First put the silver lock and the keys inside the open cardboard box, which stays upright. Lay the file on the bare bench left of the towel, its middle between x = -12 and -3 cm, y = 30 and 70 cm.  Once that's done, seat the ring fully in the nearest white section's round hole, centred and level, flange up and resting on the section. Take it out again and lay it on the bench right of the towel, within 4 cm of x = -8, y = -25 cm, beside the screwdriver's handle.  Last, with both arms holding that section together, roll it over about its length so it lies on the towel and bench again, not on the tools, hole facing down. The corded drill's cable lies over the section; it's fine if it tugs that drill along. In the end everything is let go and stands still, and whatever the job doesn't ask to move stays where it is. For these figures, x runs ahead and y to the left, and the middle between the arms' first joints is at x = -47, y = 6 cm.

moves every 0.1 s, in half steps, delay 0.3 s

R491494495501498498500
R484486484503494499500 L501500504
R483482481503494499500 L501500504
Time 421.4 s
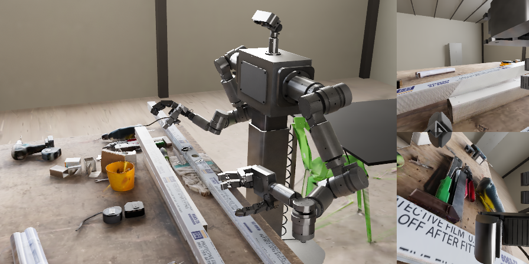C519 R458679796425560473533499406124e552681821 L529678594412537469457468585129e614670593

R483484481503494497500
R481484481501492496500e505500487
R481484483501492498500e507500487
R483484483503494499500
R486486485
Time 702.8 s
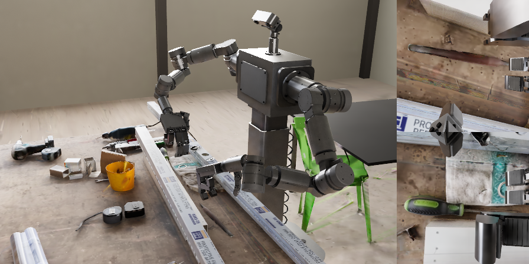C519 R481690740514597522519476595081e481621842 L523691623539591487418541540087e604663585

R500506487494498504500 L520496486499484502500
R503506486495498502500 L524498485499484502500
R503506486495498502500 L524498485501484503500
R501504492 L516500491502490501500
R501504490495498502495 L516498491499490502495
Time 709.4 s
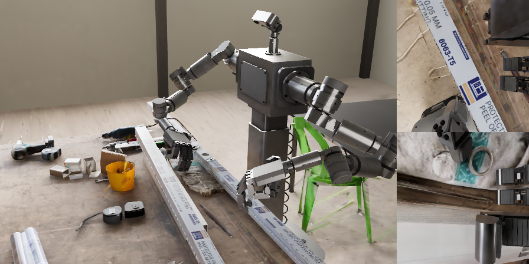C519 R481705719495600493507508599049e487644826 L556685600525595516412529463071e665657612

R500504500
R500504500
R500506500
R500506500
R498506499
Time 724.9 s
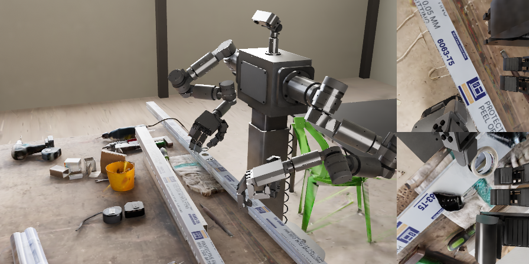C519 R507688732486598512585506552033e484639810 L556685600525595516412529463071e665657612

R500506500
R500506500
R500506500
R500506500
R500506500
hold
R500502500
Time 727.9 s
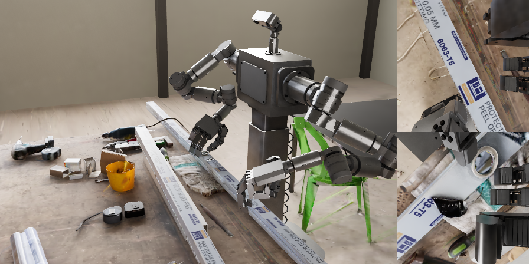C519 R507693732486598512585506552033e485641811 L556685600525595516412529463071e665657612

R503502499
R503504499
R502506501
hold
R502504501
R503506499
R502506501
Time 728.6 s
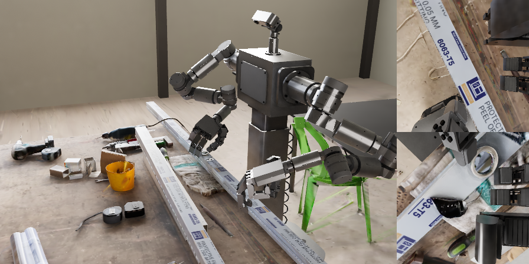C519 R507694732485598511585507551033e486642811 L556685600525595516412529463071e665657612

R502504501
R502504501
R502504501
R502504501
R504504501
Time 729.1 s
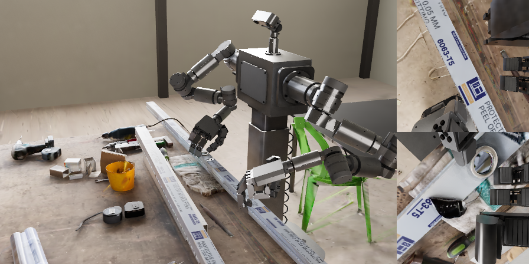C519 R507694731485598511585508551034e486642811 L556685600525595516412529463071e665657612

R504504501
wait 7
R503500499
R504498499
R504498499
R504498499
hold
hold
hold
hold
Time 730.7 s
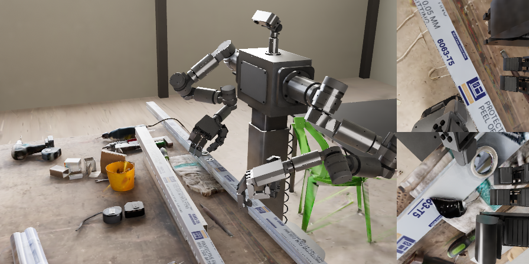C519 R507694731485598512586507551034e486642810 L556685600525595516412529463071e665657612

R504500501
R506500502
R504500501
hold
hold
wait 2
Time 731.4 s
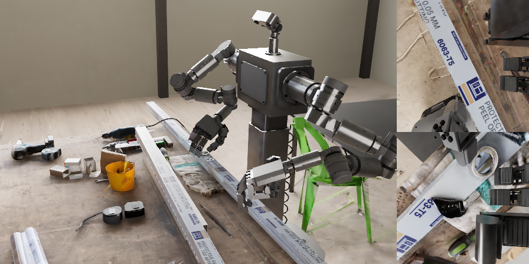C519 R507693732485598512586507551033e486642810 L556685600525595516412529463071e665657612

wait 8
R503502499
R504504499
R504504501
R504504499
R503504499499498497506
R502502501499498497506
R504502501
R504502499
R504502499
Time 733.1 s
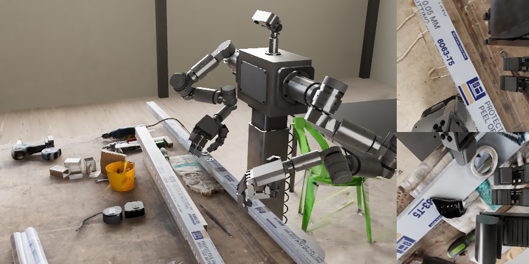C519 R507694732485598511585508552036e486642810 L556685600525595516412529463071e665657612

R504502501
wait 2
R503502499501500498510
R503502499501500498510
R504504501500500500505
R504502501
hold
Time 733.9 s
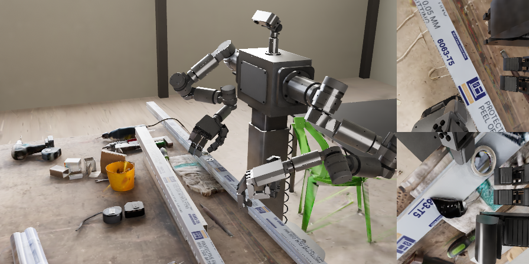C519 R507693732485598511585507552041e486642811 L556685600525595516412529463071e665657612

R503504499
R503504499
R504502499
R504502501
R504502501
R504502501
R503502499
R503502499
R504504501
R504502501
hold
R502504501
R502504501
R504502499
R504502499
hold
R504490499501500498512
R504478499501500498512
R502474501501500498506
R500480500
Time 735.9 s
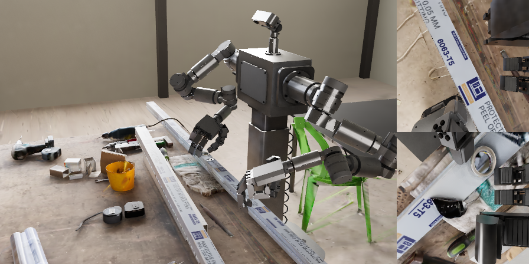C519 R507693732485598511585507552045e486642810 L556685600525595516412529463071e665657612

R500492500
hold
hold
hold
R504492506496500492513
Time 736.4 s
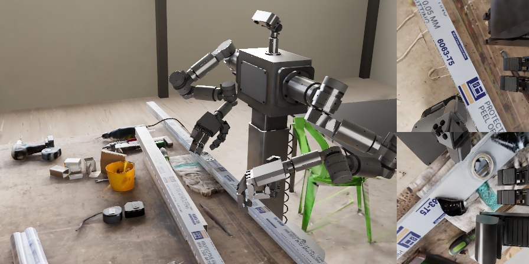C519 R509690732487598512585505552054e485640810 L556685600525595516412529463071e665657612

R511484512493500483513
R511480517495500479506
R510486514495500483500
R511490517495502485513
R515490518495502485513
R516490520495500483507
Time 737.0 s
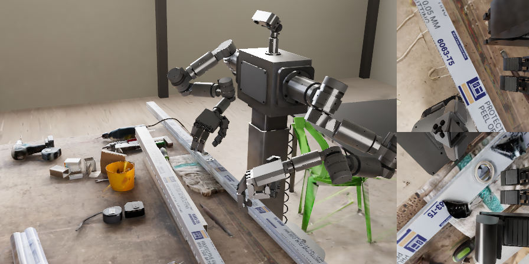C519 R511687734499600508585497553065e483637814 L556685600525595516412529463071e665657612

R516490520495500483500e489476526
R508496513497500490500e492480512
R508496513497500490513
R513492517495500485513
R514490520495500483506
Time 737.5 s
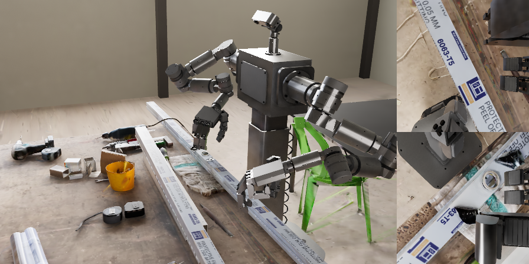C519 R515684738513599502584488552077e481634821 L556685600525595516412529463071e665657612

R516490520495500483500
R510494514497500490500
R505510510498500493505e497488508
R506520506496500492505e497494508
R504520508
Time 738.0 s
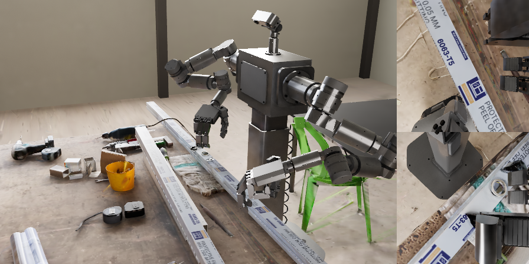C519 R519682743526596498582479553089e480630828 L556685600525595516412529463071e665657612

R503514503
R503512499
R503512499
R503512499
R503512499e497498490
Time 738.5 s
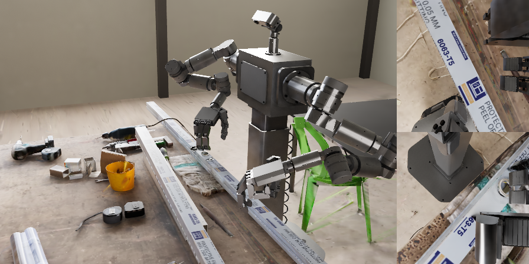C519 R519685744529596496582477553092e480630830 L556685600525595516412529463071e665657612

R503512499e498498489
R503494499
R500478500
R500478500
R500478500
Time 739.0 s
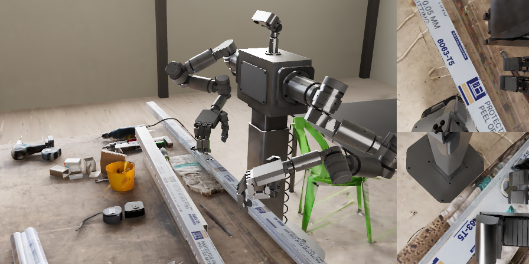C519 R520688744529595496582477553092e480631829 L556685600525595516412529463071e665657612

R500474500
R500478500e490474486
R500490500e493482489
hold
hold
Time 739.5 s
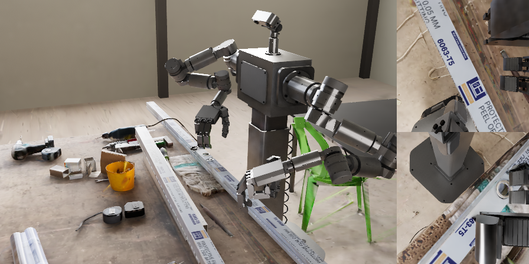C519 R520682744530595497582476553093e479628828 L556685600525595516412529463071e665657612

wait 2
R490500492497502503500
R482502485495504509500
R479504482493506513500
R479504482493506513500
R481504483494504511500e502512482
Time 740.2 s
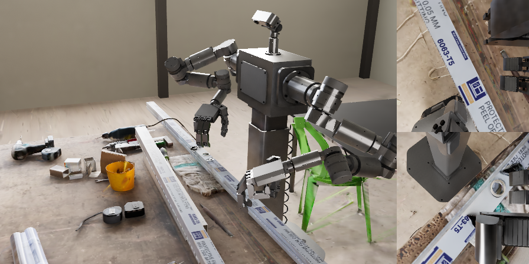C519 R519681743527596495583479553093e478627826 L556685600525595516412529463071e665657612

R481504483494504511506e503510480
R481502483493504513506
R481502483494504511500
R479504482494506511500
R479504482493506513500
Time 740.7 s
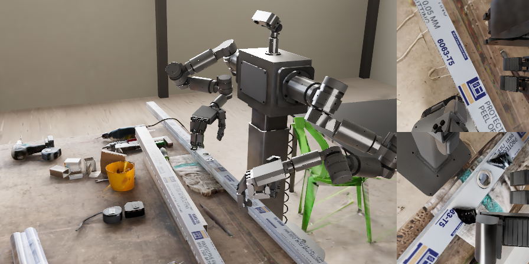C519 R513682738516598488587492549096e480631822 L556685600525595516412529463071e665657612

R483504483494504511500
R483504483494504511500
R482502485494504511500
R484502486495504509500
R486502487497504509500
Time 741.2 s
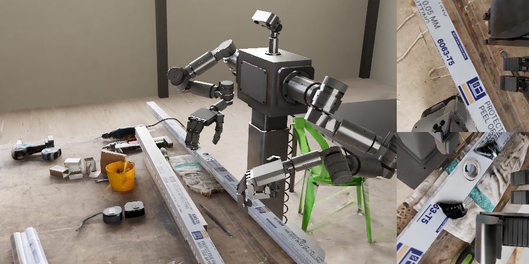C519 R507683734505598482589503545097e482636819 L556685600525595516412529463071e665657612

R489502490497502508500
R490502492496502505500
R490502492496502505506
R493502491498502506506
R492502493498502506500
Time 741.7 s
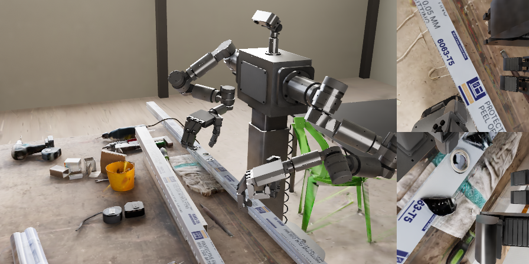C519 R503683731497598479590512542097e483639817 L556685600525595516412529463071e665657612

R492502493498502506500
R492500493
R494500494497502503500
R495502496
R495502496499502504500
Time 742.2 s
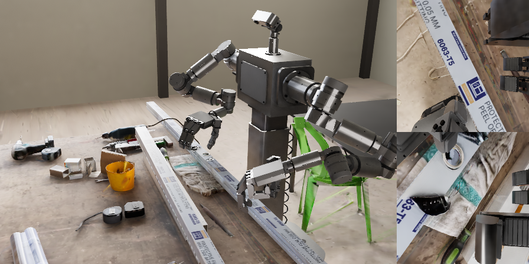C519 R501684729492597477590517540102e484641816 L556685600525595516412529463071e665657612

R495500496
R497500497
R497500497499500502500
R495500496499502504500
R495502496
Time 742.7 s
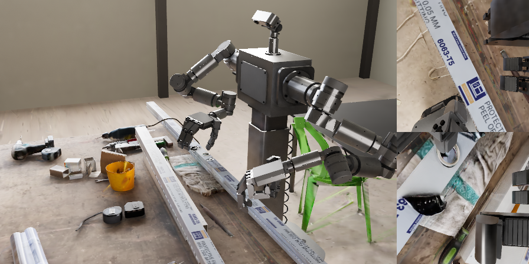C519 R500684728489596475590520539102e485642815 L556685600525595516412529463071e665657612

R497502497
R497500497497500501500
R497500497
R497500497499502504500
R497500497
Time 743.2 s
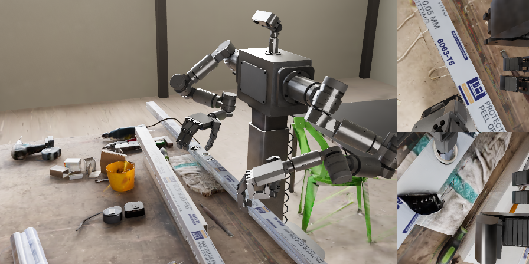C519 R499684727487596475590522538102e485643815 L556685600525595516412529463071e665657612

R497500497
R497502497499500502500
R496502499
R498498499
hold
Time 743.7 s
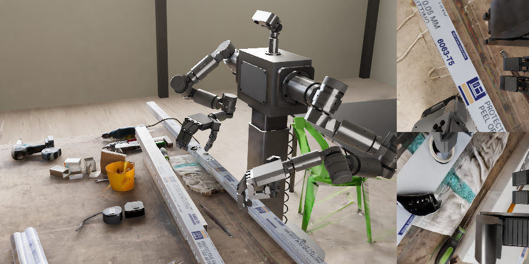C519 R498685726485595474590524537102e486643814 L556685600525595516412529463071e665657612

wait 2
R500506500
R502512501
R502514501
R502512501
R500508500
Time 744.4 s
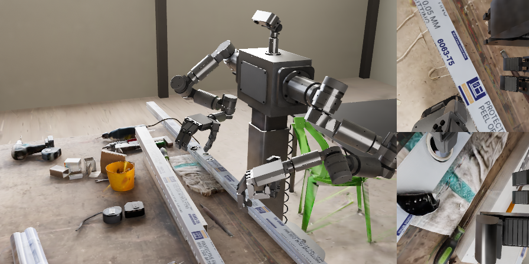C519 R497685726484595474590525536102e486644814 L556685600525595516412529463071e665657612

R500506500
R500508500
R500508500
R500508500
R500506500
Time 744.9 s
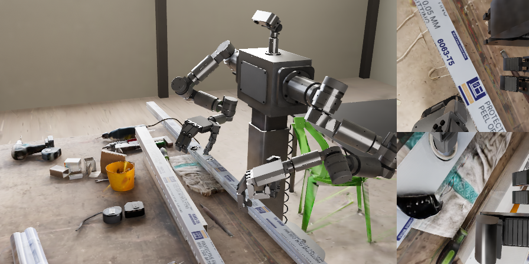C519 R498688726484595473590525536102e487645814 L556685600525595516412529463071e665657612

R500506500
R500504500
R502504501
R500504500
R500506500
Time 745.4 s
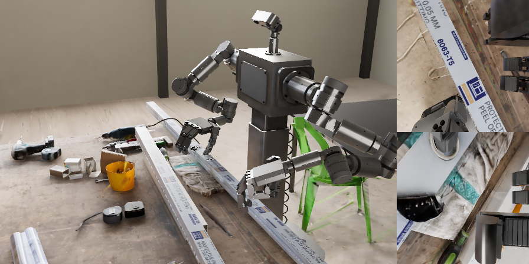C519 R498689726484595473590525536102e488646814 L556685600525595516412529463071e665657612

R500506500
R500504500
R500506500
R502506501
R501506503
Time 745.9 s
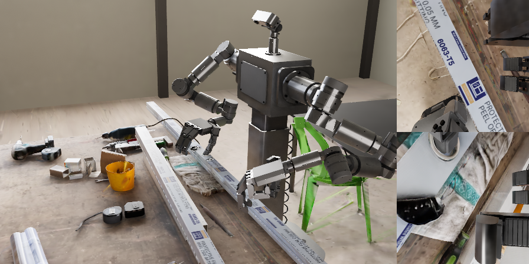C519 R498690725484595472590525536101e488646814 L556685600525595516412529463071e665657612

R499508502
R500508500
R499506502
R499504502
R499504502
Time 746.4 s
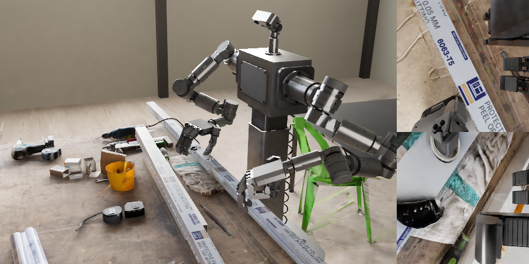C519 R498691725485595471590525536098e488647814 L556685600525595516412529463071e665657612

R499504502
R501504503
R501504503
R499504502
R499504502502500501505
R499504502
R499504502
R499504502
R499504502
R499504502
R499504502
R505508504502500501475
R511512506503500499475
R511514504
R518520510507498498506
R510508508
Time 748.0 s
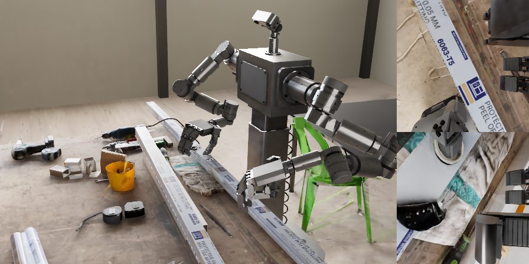C519 R499691725485595471590525536075e489648814 L556685600525595516412529463071e665657612

R505508504503500499476
R505510504501500498477
R505512504
R506506502501500498508
R506506502503500499507
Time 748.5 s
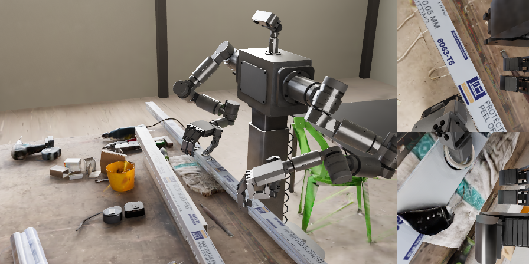C519 R501693726486595473590524537044e490649814 L556685600525595516412529463071e665657612

R506508502503500499507
R504508501501500498506
R503506503500500500507
R503506503502500501508
R503506503503500499508
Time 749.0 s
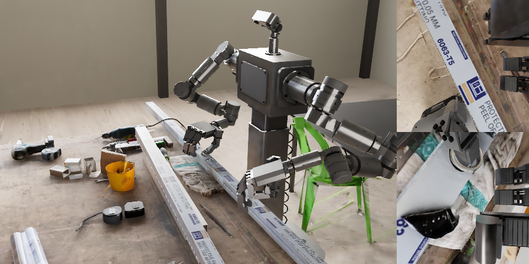C519 R502694726487595473590523537035e490650814 L556685600525595516412529463071e665657612

R504506501503500499489
R504508501501500498489
R503508503
R501506503
R501506503
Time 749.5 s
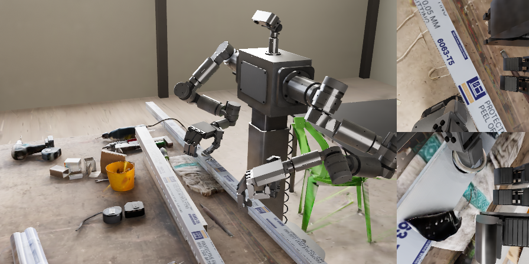C519 R503695726488596473590522537026e491650814 L556685600525595516412529463072e665657612

R503506503503500499500
R503508503
R501508503503500499505
R501506503503500499505
R505508504
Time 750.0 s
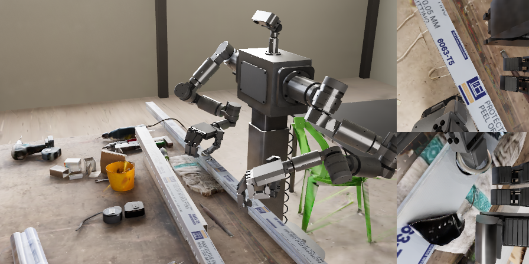C519 R503696727489596473590521537020e491651814 L556685600525595516412529463072e665657612

R501502503502498501505
R502506505
hold
R502500501503500499505
R502502501502500501505
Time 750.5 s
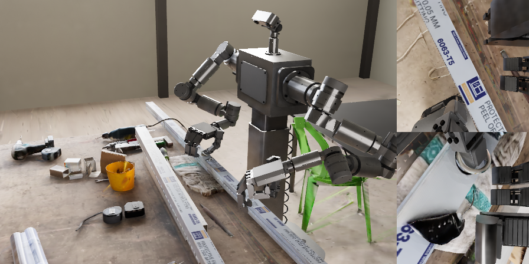C519 R503696727489596473590521537021e491651814 L556685600525595516412529463072e665657612

R499502502500500500505
R500502500500500500505
R502502501500500500505
R502502501501500498505
R499502502503500499505
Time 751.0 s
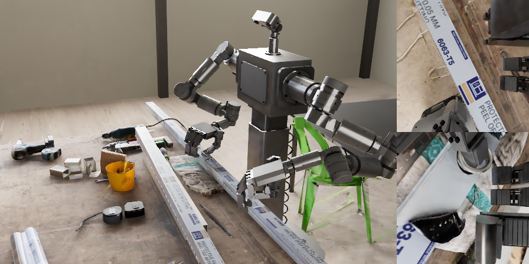C519 R503696727489596474590521538020e491650814 L556685600525595516412529463072e665657612

R499502502502500501505
R502502501500500500505
R502502501500500500505
R500502500500500500505
R500502500500500500505
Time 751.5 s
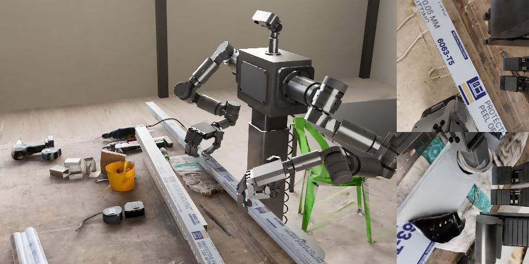C519 R503696727489596474590521538020e491650814 L556685600525595516412529463072e665657612

R501502503502500501505
R501502503502500501505
R500502500501500498505
R500502500501500498505
R501502503500500500505
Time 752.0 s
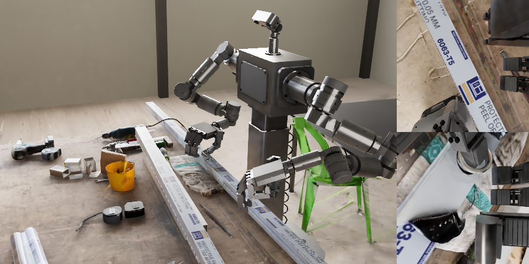C519 R503696727488596474590521538020e491650814 L556685600525595516412529463072e665657612

R501502503500500500505
R500502500500500500505
R500502500500500500505
R502502501502500501505
R502502501503500499505
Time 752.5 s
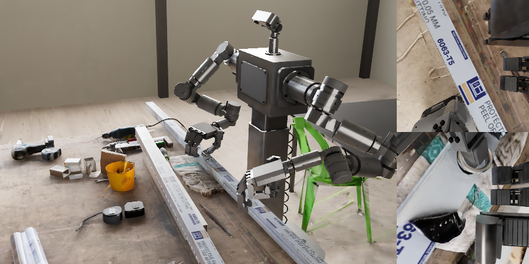C519 R503696727489596474590521537020e491650814 L556685600525595516412529463072e665657612

R500502500501500498505
R499502502500500500505
R501502503500500500505
R502502501500500500505
R500502500502500501505
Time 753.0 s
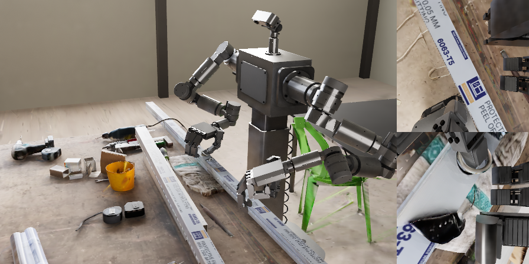C519 R503696727489596474590521538020e491650814 L556685600525595516412529463072e665657612

R500502500502500501505
R501502503501500498505
R501502503501500498505
R500502500502500501505
R500502500500500500505
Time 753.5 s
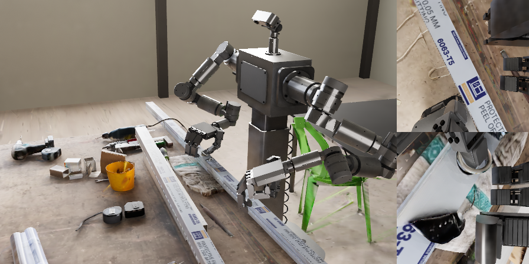C519 R503696727488596474590521538020e491650814 L556685600525595516412529463072e665657612

R502502501500500500505
R501502503502500501505
R499502502500500500505
R500502500501500498505
R500502500503500499505
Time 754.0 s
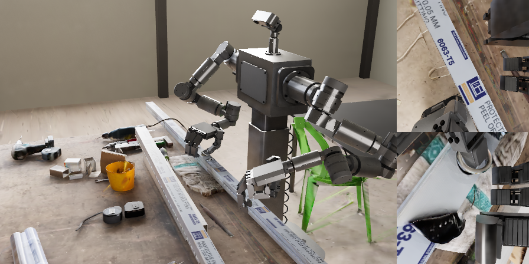C519 R503696727488596474590521537021e491650814 L556685600525595516412529463072e665657612

R502502501500500500505
R501502503500500500505
R499502502500500500505
R500502500502500501505
R502502501502500501505
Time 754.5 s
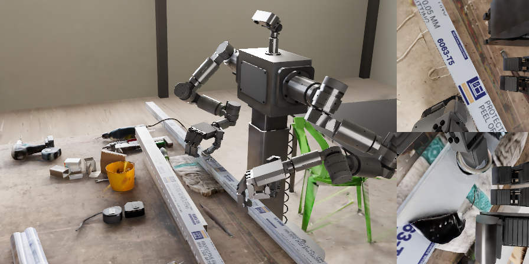C519 R503696727489596474590521537021e491650814 L556685600525595516412529463072e665657612

R502502501500500500505
R500502500500500500505
R499502502501500498505
R501502503501500498505
R501502503502500501505
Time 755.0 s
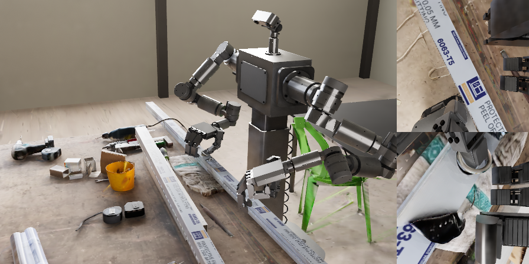C519 R503696727488596474590521537021e491651814 L556685600525595516412529463072e665657612

R500502500502500501505
R500502500500500500505
R502502501500500500505
R502502501500500500505
R502502501501500498505
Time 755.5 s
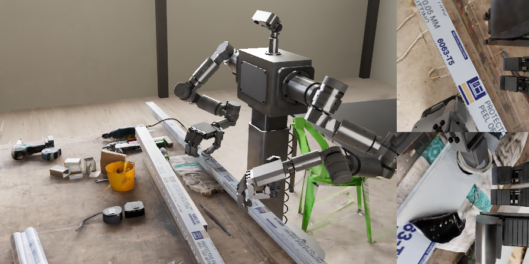C519 R503696727489596474590521537021e491650814 L556685600525595516412529463072e665657612

R499502502503500499505
R499502502502500501505
R502502501500500500505
R502502501500500500505
R500502500500500500505
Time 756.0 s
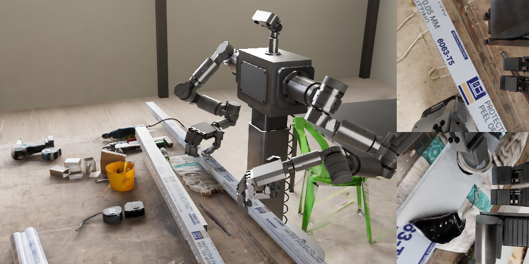C519 R503696727489596474590521537021e491650814 L556685600525595516412529463072e665657612

R500502500500500500505
R500498500503498497496
R499494502505498493500
R497494501504500495500
R498494499
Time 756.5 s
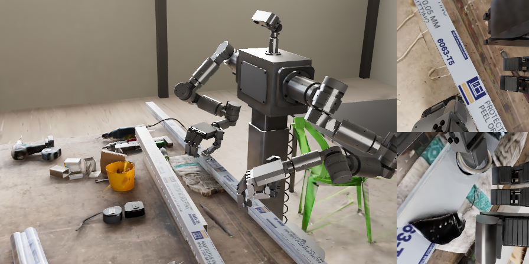C519 R503696727489596474590520537020e491650814 L556685600525595516412529463072e665657612

hold
hold
hold
hold
R502500501500500500492
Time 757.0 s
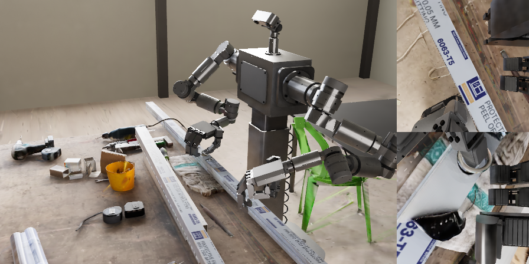C519 R503696727492597477591517538018e490649815 L556685600525595516412529463072e665657612

R504500501500500500492
hold
R501500503
hold
hold
hold
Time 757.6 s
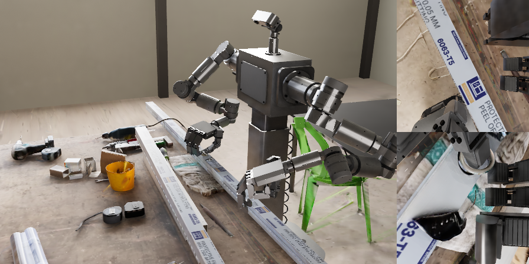C519 R504696728492597477591517538008e490649815 L556685600525595516412529463072e665657612

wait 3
R500496500
R500492500
R500490500
R500490500
R500486500
R500480500
R500476500
R500476500
